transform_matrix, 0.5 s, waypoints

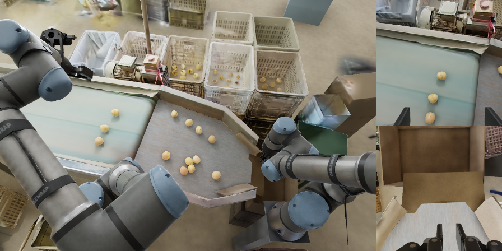R 294 -336 482, 0 -1 -100, -98 19 0, 20. L 373 450 920, 46 1 -89, 2 -100 0, 88. Camera -189 32 1494, 55 1 -83, 4 -100 1
right matrix: -0.193 -0.981 -0.004 0.294 -0.981 0.193 -0.008 -0.336 0.009 0.003 -1.000 0.482; gripper: 0.020
left matrix: 0.886 0.015 0.463 0.373 0.014 -1.000 0.006 0.450 0.463 0.001 -0.886 0.920; gripper: 0.088

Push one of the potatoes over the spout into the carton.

right matrix: -0.192 -0.981 -0.001 0.293 -0.981 0.192 -0.008 -0.324 0.008 -0.001 -1.000 0.486
